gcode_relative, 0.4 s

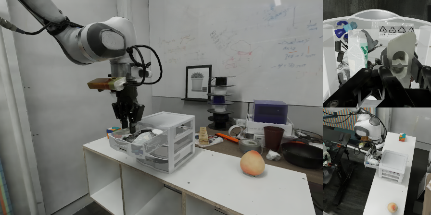R 551 25 166, -2 0 -100, -5 100 0, 35. Camera 220 -402 335, 75 63 -18, 64 -77 -3

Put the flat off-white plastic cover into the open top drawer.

G91 G1 X0.4 Y-0.7 Z-3.7 A0.0 B0.0 C0.0 S0.0
